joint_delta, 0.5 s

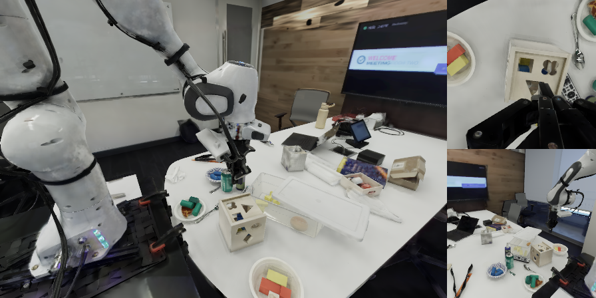R joints 1 -6 -19 -152 3 146 -18, 404 -121 298, 2 6 -100, 6 100 6, 0. Camera 126 -511 649, 46 77 -44, 86 -52 0

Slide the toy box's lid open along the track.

R504640521514544621553499
